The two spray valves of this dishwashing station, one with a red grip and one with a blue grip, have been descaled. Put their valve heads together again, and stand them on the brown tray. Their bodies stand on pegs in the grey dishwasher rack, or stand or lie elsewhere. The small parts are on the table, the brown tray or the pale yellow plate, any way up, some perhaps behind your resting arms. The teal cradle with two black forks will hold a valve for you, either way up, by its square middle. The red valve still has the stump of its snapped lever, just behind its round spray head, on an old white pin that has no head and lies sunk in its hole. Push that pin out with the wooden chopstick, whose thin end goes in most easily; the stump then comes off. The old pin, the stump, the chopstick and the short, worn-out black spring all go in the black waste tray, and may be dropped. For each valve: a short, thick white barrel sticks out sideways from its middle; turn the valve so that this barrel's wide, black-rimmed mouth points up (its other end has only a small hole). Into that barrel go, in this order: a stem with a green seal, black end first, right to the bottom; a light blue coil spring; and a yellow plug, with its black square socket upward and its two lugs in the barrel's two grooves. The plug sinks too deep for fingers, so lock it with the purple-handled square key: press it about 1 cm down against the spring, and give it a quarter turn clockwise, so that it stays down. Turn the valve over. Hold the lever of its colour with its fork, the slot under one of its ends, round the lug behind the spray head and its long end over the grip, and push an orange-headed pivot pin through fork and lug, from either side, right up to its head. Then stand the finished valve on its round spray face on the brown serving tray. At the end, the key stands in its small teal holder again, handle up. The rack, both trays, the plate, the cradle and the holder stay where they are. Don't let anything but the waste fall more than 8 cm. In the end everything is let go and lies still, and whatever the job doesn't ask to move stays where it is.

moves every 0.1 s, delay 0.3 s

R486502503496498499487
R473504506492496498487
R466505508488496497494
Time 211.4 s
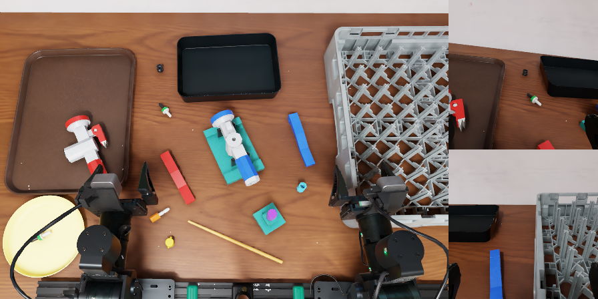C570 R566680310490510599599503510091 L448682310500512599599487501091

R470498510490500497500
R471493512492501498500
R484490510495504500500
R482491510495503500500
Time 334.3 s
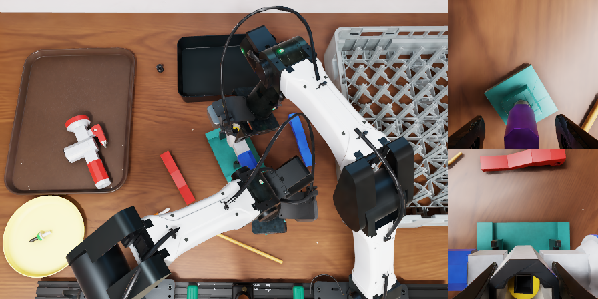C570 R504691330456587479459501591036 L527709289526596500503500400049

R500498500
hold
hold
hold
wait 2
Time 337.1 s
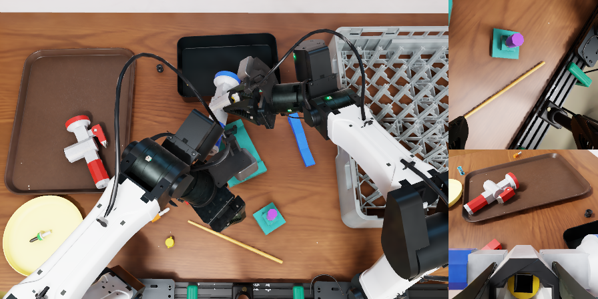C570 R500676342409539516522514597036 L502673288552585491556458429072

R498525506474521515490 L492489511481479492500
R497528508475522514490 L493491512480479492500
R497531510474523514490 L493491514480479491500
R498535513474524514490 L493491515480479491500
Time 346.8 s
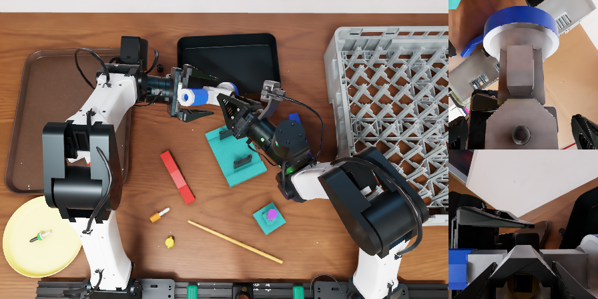C570 R498685351431501572547577544036 L494688353595531506513444581072

L500501500500500500460
L500501500499500500460
L499501500500500500464
L499501500500499500464
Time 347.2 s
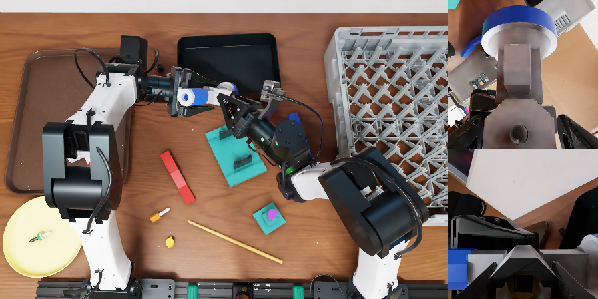C570 R498685351431501572547577544036 L494688353595531506513443581037

L499501500500500500464
hold
hold
hold
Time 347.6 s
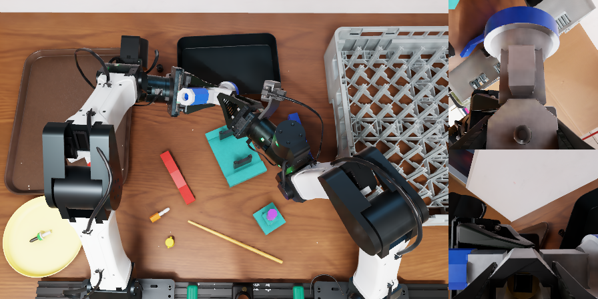C570 R498685351431501572547577544036 L494688353595531506513443581037

hold
R499501499500499499514
R499501499500499499512
R499501499500499500511
L501498499
R501501501 L502496498
L502496498
L502496498
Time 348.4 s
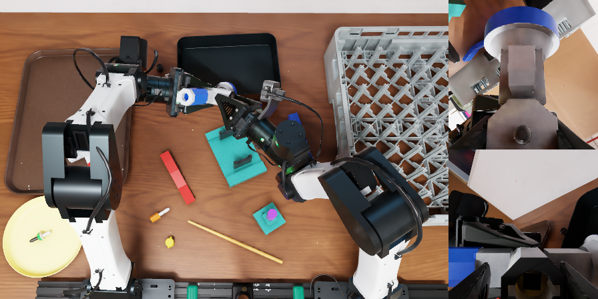C570 R498685351430501571546577545048 L493689353594534507514444582037

L502496499
R506495499501501500500 L502497499
R511489496502501501500 L502498499
R520490484 L501498499
R528490475
R524493480
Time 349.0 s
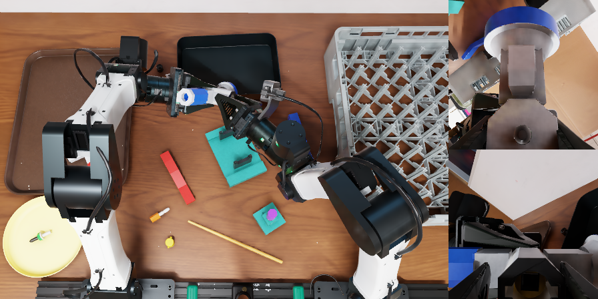C570 R498685350430501571546576545048 L493688353595532506514444581037

R529493492499503499500 L502492500503500504490
R536494501497506499500 L505484500505500507490
R542493504497508498500 L506478501508500509490
R541493510497509498500 L506472502512500512490
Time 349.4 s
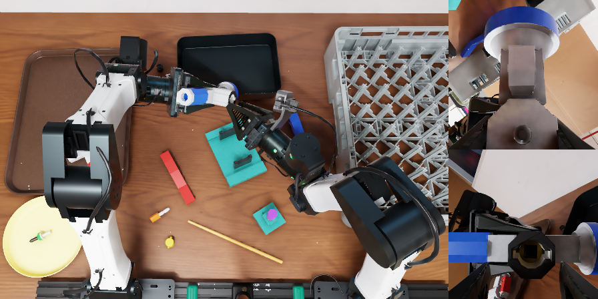C570 R505683344430500572546576545048 L494688353595531506513444582037

R539495515496510498500 L507467500515501515490
R540494519496511498500 L506466498516501517490
R527493513498507498500 L504472501515501513490
R528490516499508499500 L503477501515500514490
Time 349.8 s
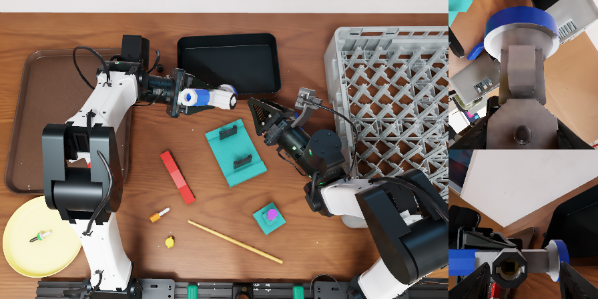C570 R519682348438505579552577536048 L494687351592540506518446582037

R531489520499509499500 L502480500514500516490
R539488525498511498500 L503479497514500518490
R540484526499512498500 L504476498516500518490
R540480526500512498500 L503475499517500518490
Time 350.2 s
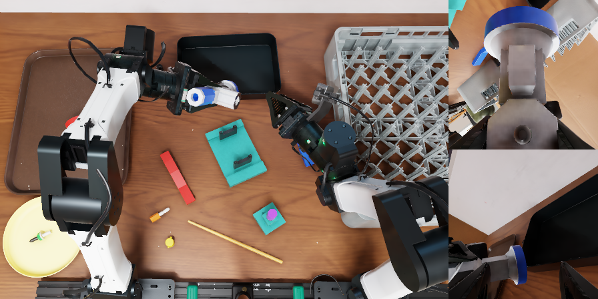C570 R528684352446513583557578525048 L496684350586550507527443577037

R540479526500512497500 L501477499516499519490
R529481519502508498500 L499480502514499515490
R517482511504505498500 L499481502515499517490
R508486505504503498500 L500481500517499521490
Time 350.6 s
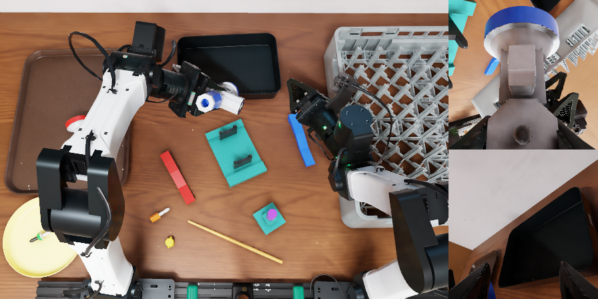C570 R540684360456520588561578512048 L498681347578562510537442572037

R506487504503502499500 L501482496518499525490
R506487504503502499500 L501483495519499527490
R506487504503502499500 L497488495519498528490
R505489504503502499500 L493494496519497529490
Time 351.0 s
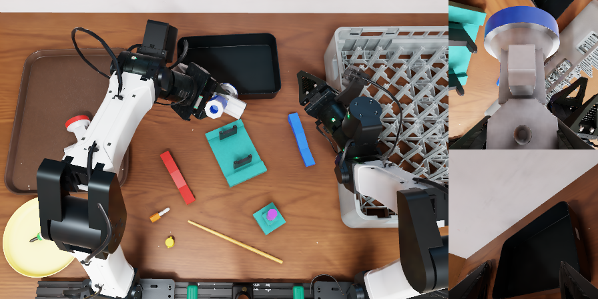C570 R543683362459520589562578512048 L499681345569571513547443568037

R504493503 L491496497519497529490
R503499501 L490499497519496529490
L489501497518496530490
L488502498519495530490
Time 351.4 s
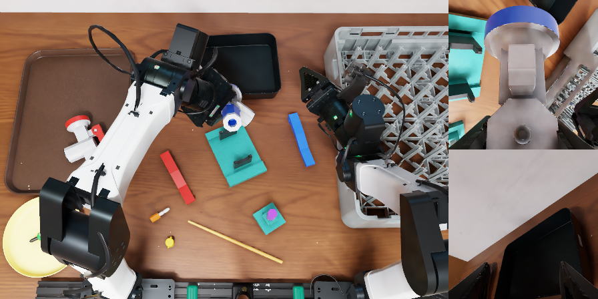C570 R544680363459518590562577513048 L503679342552583521562447558037

L486504500519495531490
L485506500519495531490
L485507502520495531490
L485509502520495531490
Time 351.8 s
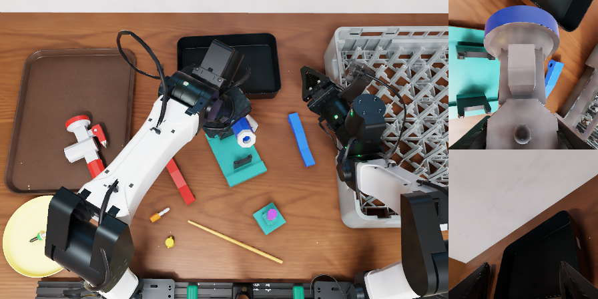C570 R545679363460518590563577513048 L506683337531590529575457550037

L484510503521494531490
L484512504521494531490
L483514504522493531490
L483514504523493531490
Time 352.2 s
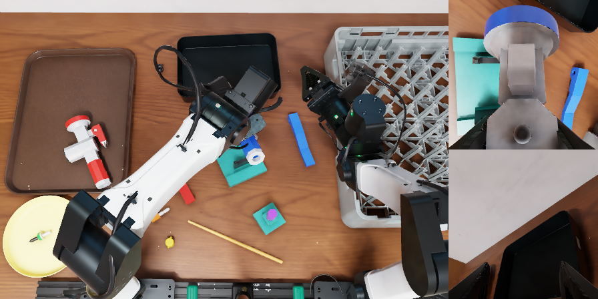C570 R545679363460517590563577513048 L508687333508591542587473541037

L482513505522493527490
L482510507521493523490
L481506508519493519490
L482504508517493516490
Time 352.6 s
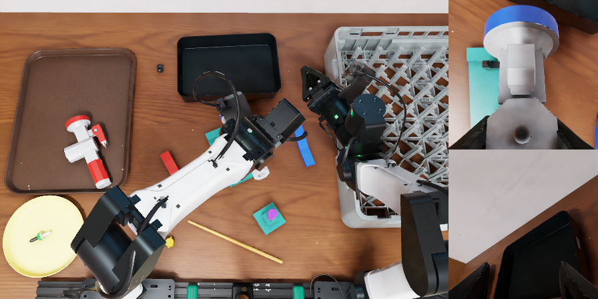C570 R545679363460517590563577513048 L509695331490586551592488537037

L482508506513494514490
L483507505511494511490
L486501507511495509490
L488499506511496507490
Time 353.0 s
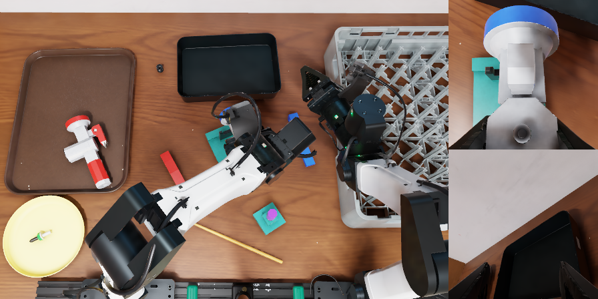C570 R545679363460517590563577513048 L508701331479579558592497538037

L488500506511496508490
L488500505510496508490
L488499504509496508490
L489497503509497507490
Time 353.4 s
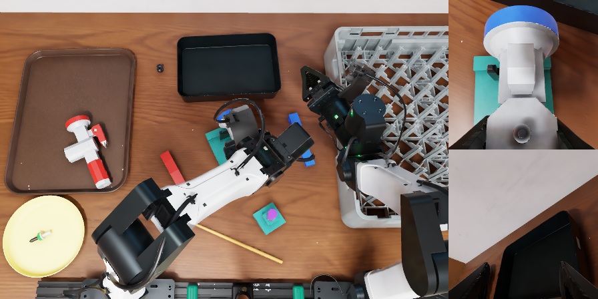C570 R545679363460517590563577513048 L508703331478577559592497539037

L489496503509497507490
L489496503508497507490
L490495503508497507490
L491495503508497506490
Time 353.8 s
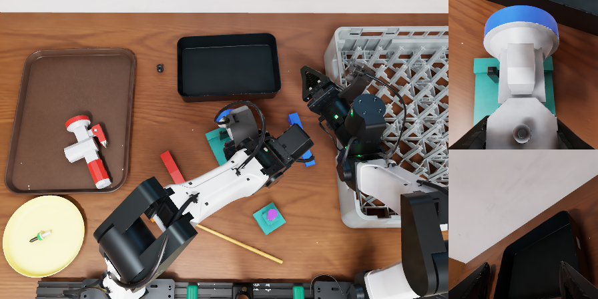C570 R545679363460517590563577513048 L508704332477576560592497539037

L491494504507497505490
L492493505506497504490
L494492506506498503490
L495493506505498503490
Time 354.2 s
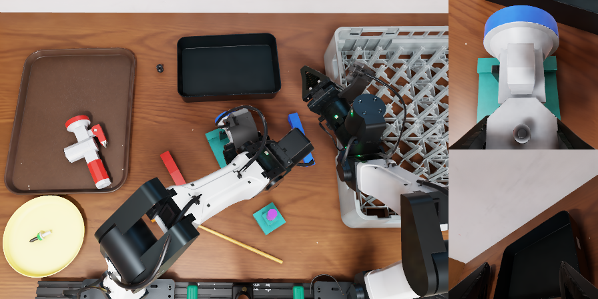C570 R545679363460517590563577513048 L507704331474575561592499540037

L496495504503499502490
L498497502
hold
hold
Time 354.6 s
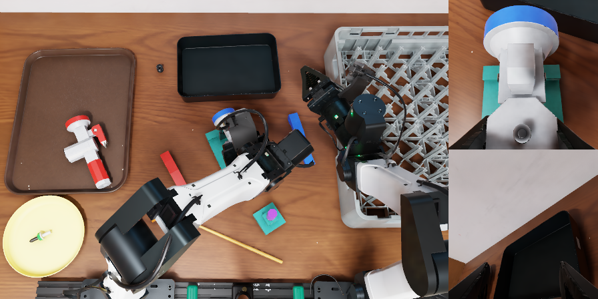C570 R545679363460517590563577513048 L505703332471571564591500541037

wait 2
L501502500
L502503499499501499490
L502506500
L501508500500500500490
L500511499
L499513498
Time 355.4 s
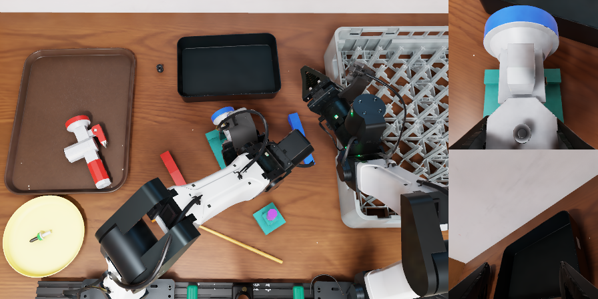C570 R545679363460517590563577513048 L505703332471570565591499541037

L499511498
L499511499
L500511499
L500510499
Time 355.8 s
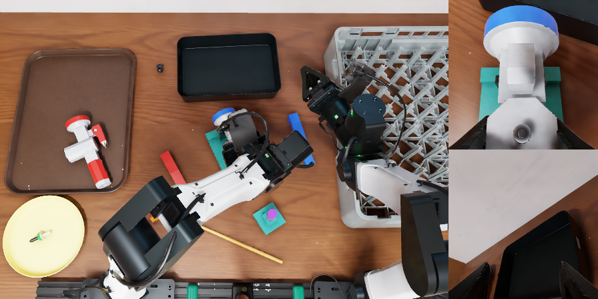C570 R545679363460517590563577513048 L505705332471570565591499541037

L499511498
L500511499
L500511498
L500509499
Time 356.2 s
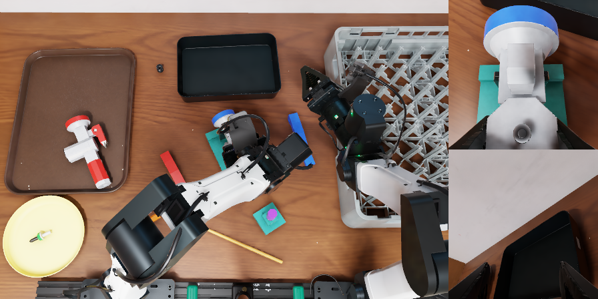C570 R545679363460517590563577513048 L505708333471570565591499542037

L500508499
L500507499
L500506499
L500504499
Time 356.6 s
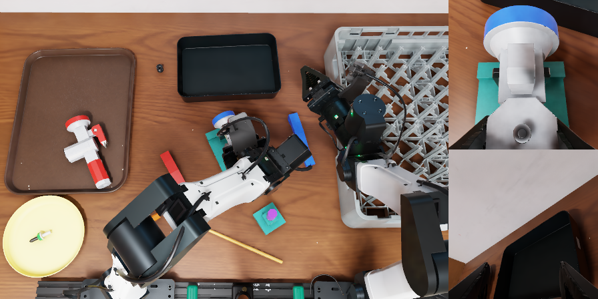C570 R545679363460517590563577513048 L506709332471570566591499541037

L500504499
L500503499
L500503499
L500502499
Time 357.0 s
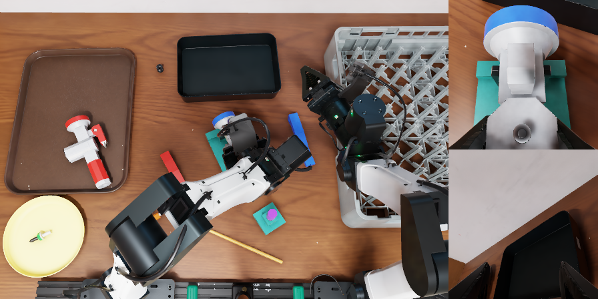C570 R545679363460517590563577513048 L506710332471570565591500541037

L500502499
L500502499
L500502499
L500502499
L500502499
L500502499
L500502499
L500502499
L500502499
L500502499
L500500500
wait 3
R500498497497498496512 L500500500500500500530
R501496494495496492512 L500500500500500500530
R500492491494494487505 L500500500500500500525
R498487492496491483500
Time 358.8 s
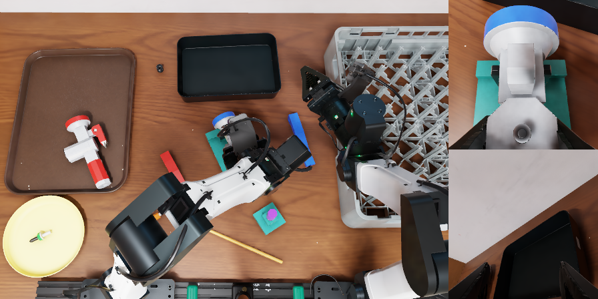C570 R545681362461521590563577510054 L506710332471570565591499542040

R497485493497488481500 L506488499502501498500
R497486494497487480500 L511476498503501496500
R496489494497487480500 L514466489503500496500
R495490495498487480500 L518456481503500495500
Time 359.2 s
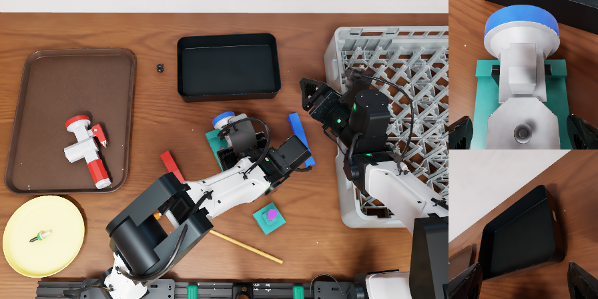C570 R546685357460539583572570501060 L506710332470570565591499542066

R495489499501489484500 L521453487506500492500
R496492501501489486500 L506452495506499492500
R497497500499490486500 L486455499504498495500
R496500499498491486500 L476456500503498497500
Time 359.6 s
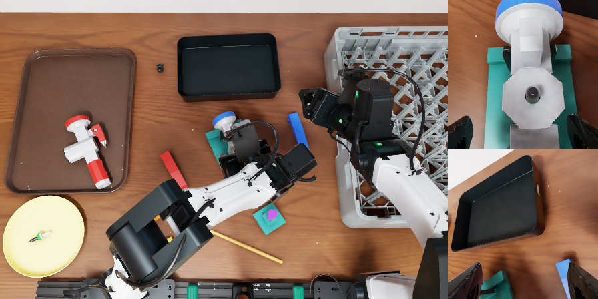C570 R547687351461557572583556501060 L507707326469571563591504540066

R496503500497491485500 L466463504502498497466
R496506500496491485500 L458473506501498499466
R498509501495491485500 L455479507500500501484
R498508504497493489500 L470484505
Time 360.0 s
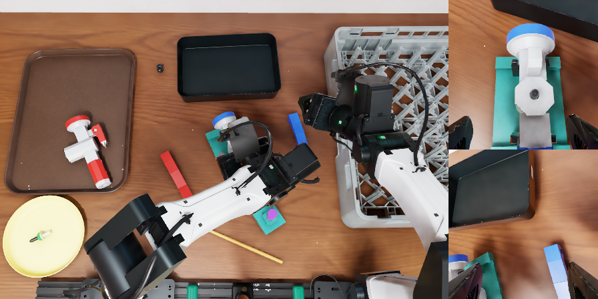C570 R547690347463568563590544506060 L503694325472570565590497543049

R496509503497493488500 L472486505500502500500
R495509501496492487500 L468488505
R494510500495491485500 L458488506
R496507504497493488500 L470487504
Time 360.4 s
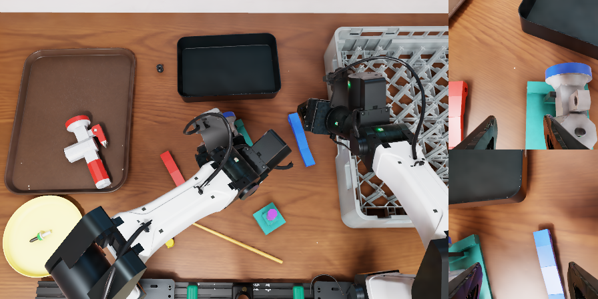C570 R547692345467575556593535509060 L491691327469569565589497546032

R496508504498493487500 L471489504499503501500
R496510502497492486500 L468492505499503501500
R495513500495491484500 L459492506
R496509503497493488500 L471491504499503501500
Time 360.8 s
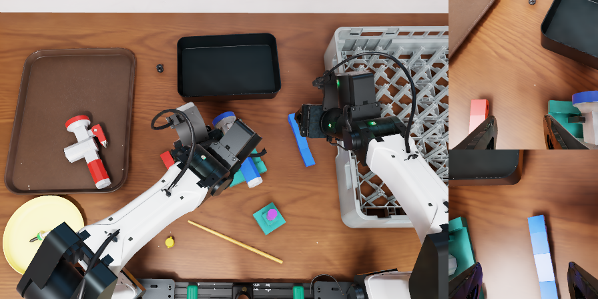C570 R546696343473583549596524513060 L479689329468569565588496547032

R497509504497493488500 L472492504499504501500
R498512501496493487500 L469494505499504501500
R498515499495492485500 L460494505499503501500
R498512501496493488500 L472493503499504501500
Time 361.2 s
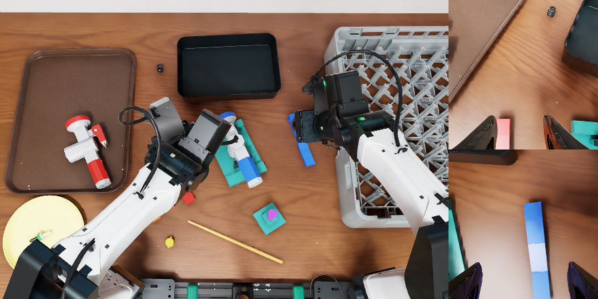C570 R546699340480589542597513519060 L468688331466569564587497549032

R500514504497494490500 L473494503499505501500
R501518505497495491500 L470495505499505501500
R501523502495495491500 L462495506499504501500
R499519502496496493500 L474495504499505501500
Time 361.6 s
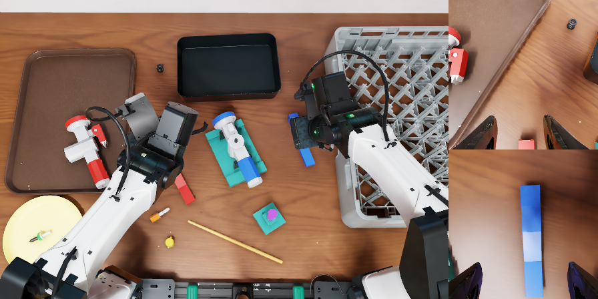C570 R546703338488593536597503524060 L456688333465569563586497551032

R499517504497497496500 L475497504499506501500
R499518506498498498500 L472499506499505501500
R499521507 L463500506499504501500
R499520504497499499500 L475499504498505501500
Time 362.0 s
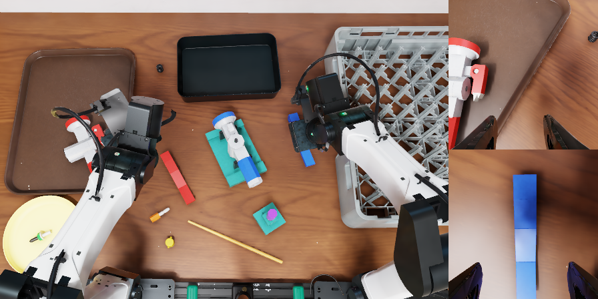C570 R547708337492594532597499526060 L445688335463569562585498553032

R499516500497499499500 L476500505498506501500
R500513499497499499500 L473500509499506500500
R500511499497499499500 L464501511499504500500
R500511499497499499500 L475500509499505500500
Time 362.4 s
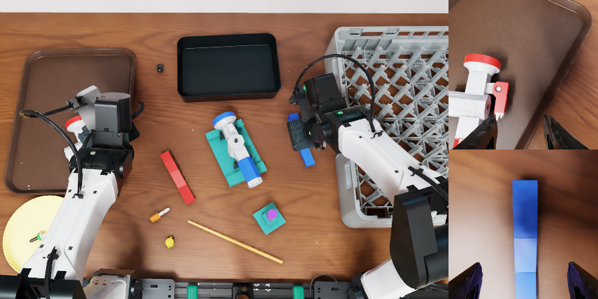C570 R547711339492594532596499526060 L433688337461569561584499555032

R499511499497499499500 L476496512500506500500
R499509500 L472490516503506501500
R499504501 L464488518504505501500
L473483518504505502500
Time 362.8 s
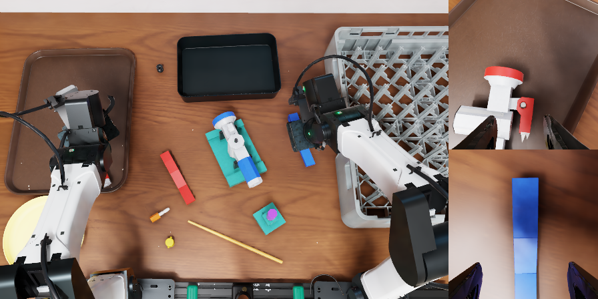C570 R547712339493595531596499527060 L422692338460571558583500556032

R499499502 L472483519505506502500
R499499502 L468485520505505502500
R499499502 L461487519504504502500
R499499502 L472487517504505502500
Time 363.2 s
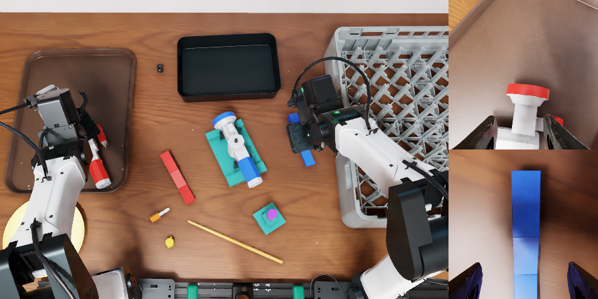C570 R547714338493595529596499527060 L410694340460571557582501557032

R499498502 L471486518504505502500
R499498502 L467486519505505502500
R499498502 L459488520505504502500
R499498502 L470487516504505502500
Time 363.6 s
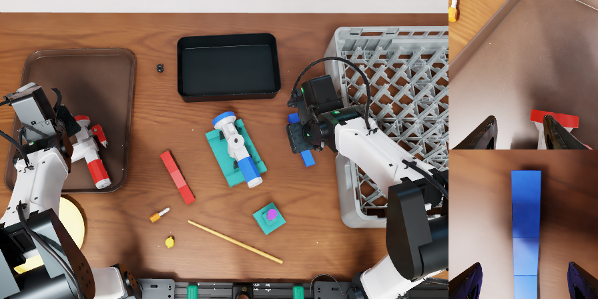C570 R547714338493595529596499527060 L399696341459572556581501558032

R499498502 L470486517505505503500
R499498501 L465485519506505503500
L457487519506504503500
L465487516505504503500
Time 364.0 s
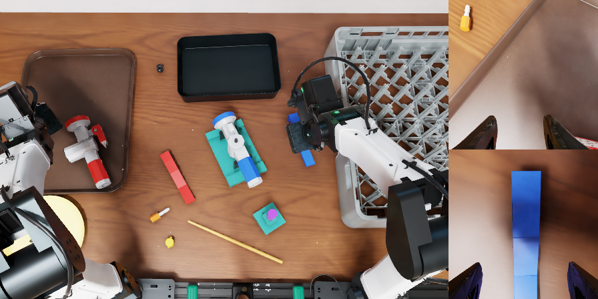C570 R547714338493595529596499527060 L388698343458572555580501559032

L466487516506504503500
L463486518507504504500
L456488518507503504500
L464488514505504504500
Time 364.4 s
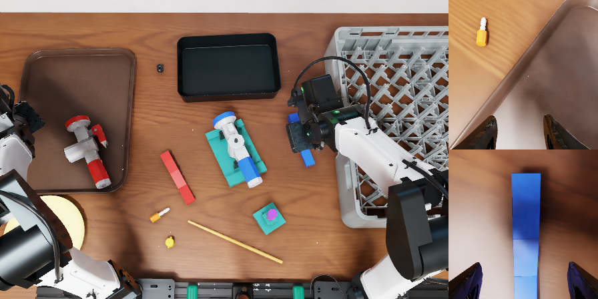C570 R547714339493595529596499527060 L376701345457571556580500561032

L466492514505504503500
L464495515504504503500
L460500515504503503500
L466499512504503503500
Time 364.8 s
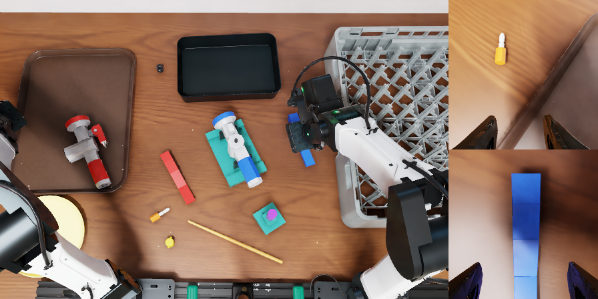C570 R547714339493595529596499527060 L365703347456570556578499562032

L475500512503504503500
L482499514502505502500
L484499515502505502500
L486499514502504502500
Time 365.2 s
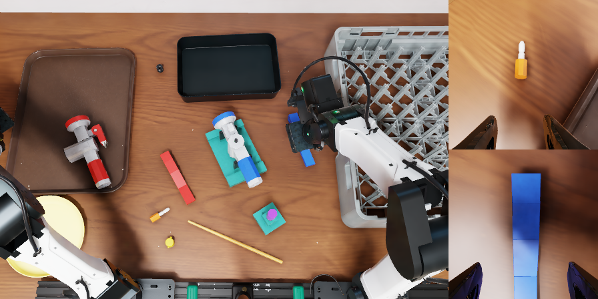C570 R547714339493595529596499527060 L355709348455570555577499563032

L488496511502503502500
L490493512502503502500
L491490513502504503500
L492490514502504503500
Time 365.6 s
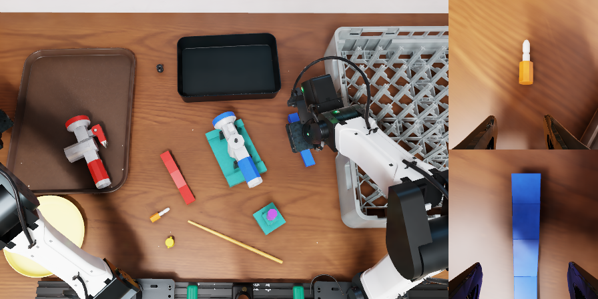C570 R547714339493595529596499527060 L352714350457572555578499563032

L494492513502504502500
L495494514501504502500
L496494514501504502500
L496491513501503502500
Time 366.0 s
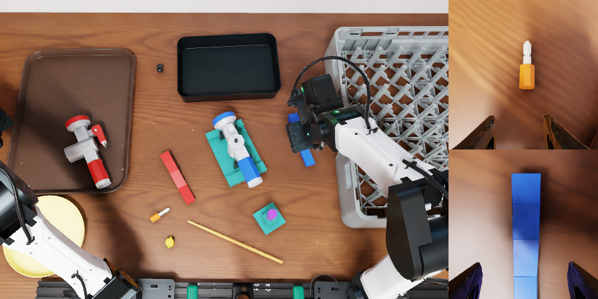C570 R547714339493595529596499527060 L351716352457572554578499563032

L496488511502503503500
L496486511502503503500
L496486511502503503500
L496486511502503503500
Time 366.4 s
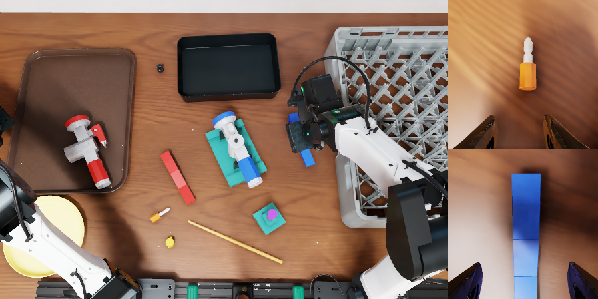C570 R547714339493595529596499527060 L350718352458573554578499563032

L496486511503503503500
L498488509502503502500
L500494505501503501500
L500496504
L501498502
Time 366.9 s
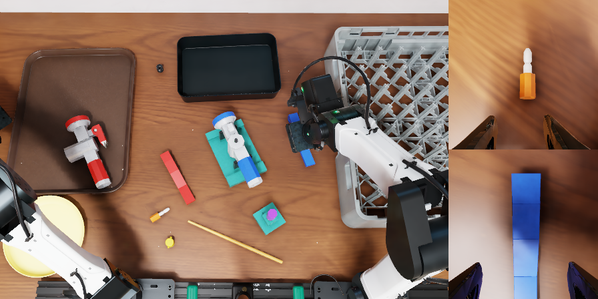C570 R547714339493595529596499527060 L349716354457571555578500562032

hold
hold
hold
hold
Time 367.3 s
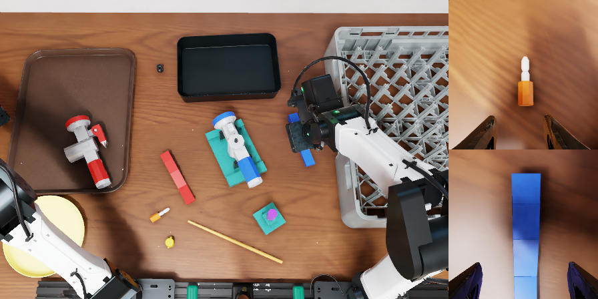C570 R547714339493595529596499527060 L349715355457571556580501561032

hold
hold
hold
R500506503 L496505503
